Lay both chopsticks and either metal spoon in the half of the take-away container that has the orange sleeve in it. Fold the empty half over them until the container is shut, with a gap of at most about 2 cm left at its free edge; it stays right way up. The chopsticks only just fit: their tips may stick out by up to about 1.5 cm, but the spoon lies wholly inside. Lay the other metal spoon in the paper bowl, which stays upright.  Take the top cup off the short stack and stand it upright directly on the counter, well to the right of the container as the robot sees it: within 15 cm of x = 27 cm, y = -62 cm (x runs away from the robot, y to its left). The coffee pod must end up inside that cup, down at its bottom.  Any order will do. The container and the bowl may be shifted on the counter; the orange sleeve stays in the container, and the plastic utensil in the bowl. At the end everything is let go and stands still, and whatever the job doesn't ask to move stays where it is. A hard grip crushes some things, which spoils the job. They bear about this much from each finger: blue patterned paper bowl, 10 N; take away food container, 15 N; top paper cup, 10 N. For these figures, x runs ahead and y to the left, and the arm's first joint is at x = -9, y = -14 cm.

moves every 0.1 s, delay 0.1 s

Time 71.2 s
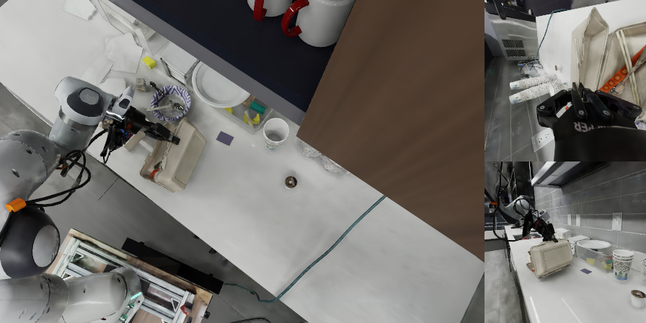C573 R451738339580553473451585521012e395636256

hold
hold
hold
hold
R502501500504500511540
R502502499508500523540
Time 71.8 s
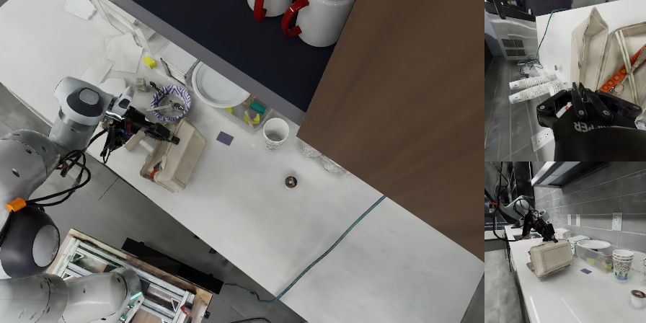C573 R450738340580555474450584521014e396635254

R504500497511500532540
R507494494512500536540
R506492491513500538540
R502494490513499538540
R499497490512499537538
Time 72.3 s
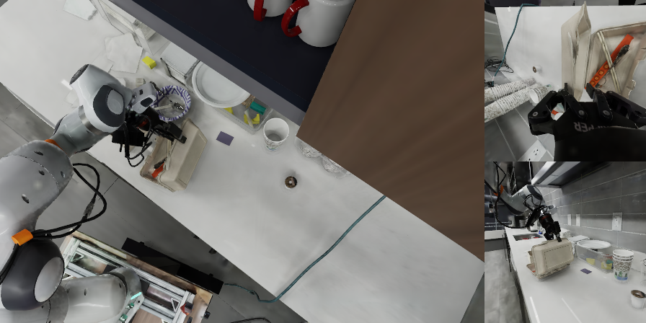C573 R453739341547587483420550532059e401633246

R497501491511499536529
R495510493511499532520
R495518495511498529511
R489517498509498522500
R483514500507499517500
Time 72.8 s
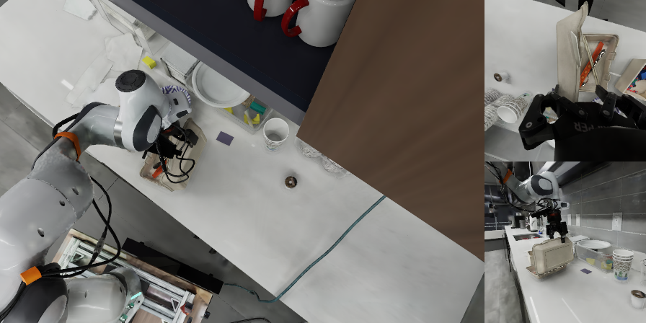C573 R453742340508600497407509536088e405631239

R471507505504499512500
R463504509503499509500
R455505512503499508500
R449508514503499508500
R447515515503499508500
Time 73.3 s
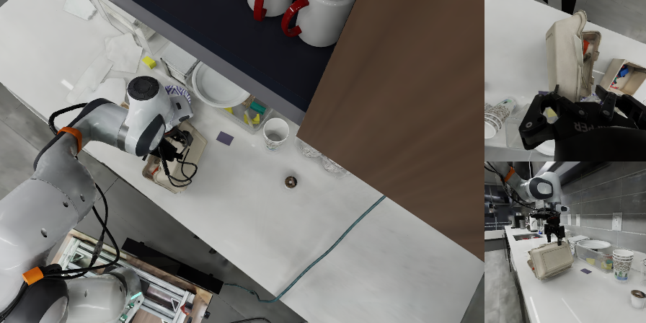C573 R441743344495600502407495536088e405631239

R449521514502499508500
R455529512501500506500
R460535511500500505500
R468537509
R474537507
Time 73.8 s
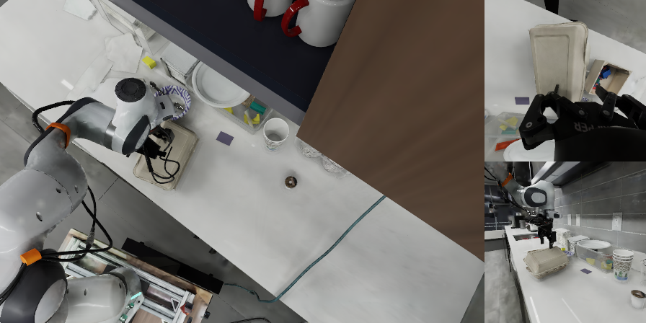C573 R425752349487599505408487536088e403632244

R481532505
R485527504
R490520502
R493515501
R495510499
